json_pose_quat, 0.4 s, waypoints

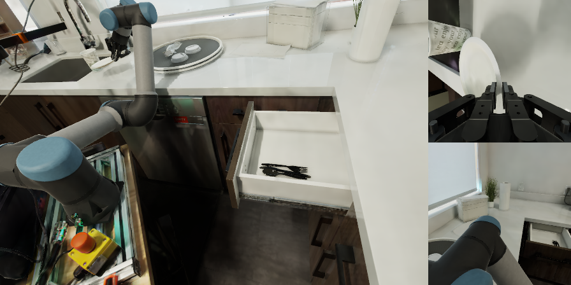R 770 123 90, 12 66 -74, -14 -73 -67, 8. Camera -351 -446 420, 73 10 -67, -1 -99 -16
{"arm": {"position": [0.770, 0.123, 0.090], "rotation": [0.358, -0.929, 0.090, -0.032], "gripper": 0.008}}

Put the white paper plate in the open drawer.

{"arm": {"position": [0.803, 0.001, 0.161], "rotation": [0.337, -0.926, 0.151, -0.079], "gripper": 0.000}}
